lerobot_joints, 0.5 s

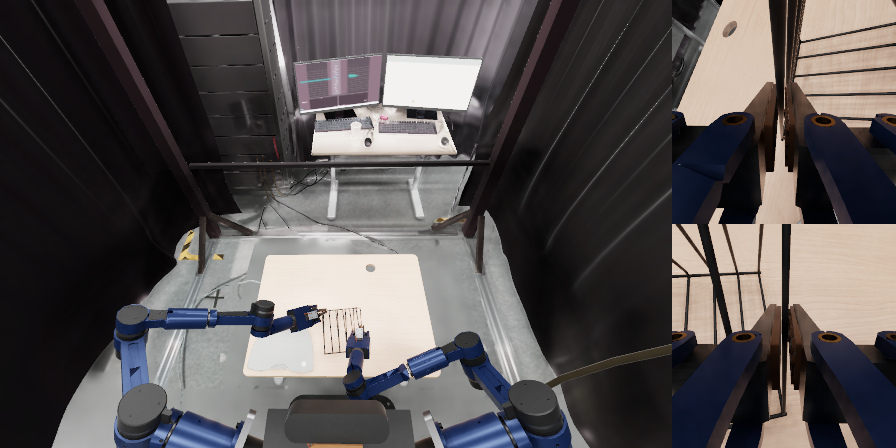R joints 147 -95 89 9 -101 -68, 404 -85 112, 74 -14 -66, -9 -99 11, 4. L joints 19 49 -104 155 -28 149, 470 71 137, 51 -57 -65, -85 -25 -46, 4. Camera -90 -15 1304, 67 2 -75, 1 -100 -2
{"right_j1.pos": 147.0, "right_j2.pos": -94.9, "right_j3.pos": 88.8, "right_j4.pos": 9.5, "right_j5.pos": -100.5, "right_j6.pos": -67.9, "right_grip.pos": 6, "left_j1.pos": 19.1, "left_j2.pos": 48.7, "left_j3.pos": -103.6, "left_j4.pos": 154.8, "left_j5.pos": -28.0, "left_j6.pos": 148.8, "left_grip.pos": 5}

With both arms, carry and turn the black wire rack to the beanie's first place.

{"right_j1.pos": 145.5, "right_j2.pos": -95.8, "right_j3.pos": 88.4, "right_j4.pos": 8.3, "right_j5.pos": -101.7, "right_j6.pos": -67.1, "right_grip.pos": 0, "left_j1.pos": 19.7, "left_j2.pos": 49.2, "left_j3.pos": -103.0, "left_j4.pos": 155.3, "left_j5.pos": -26.9, "left_j6.pos": 149.8, "left_grip.pos": 0}
